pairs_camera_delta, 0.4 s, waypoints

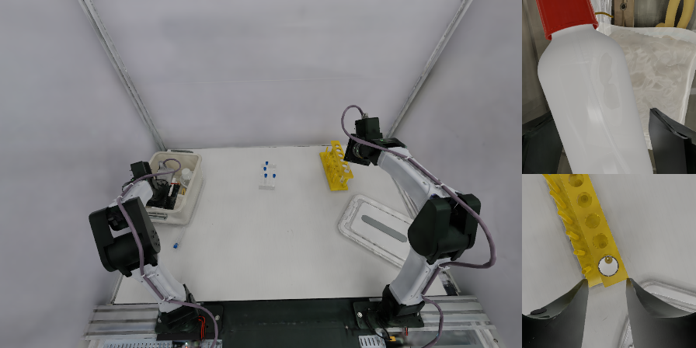R 361 -60 834, 24 -11 96, 95 23 -21, 33. L -401 121 876, -10 18 98, 98 20 7, 72. Camera 802, -2 -63 -77

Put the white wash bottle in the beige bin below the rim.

R: position x=+0 y=+0 z=+0 rotation rx=-0.1 ry=+0.0 rz=+0.0 grip=+1 | L: position x=+3 y=-68 z=-77 rotation rx=+1.9 ry=-1.1 rz=+0.2 grip=+1
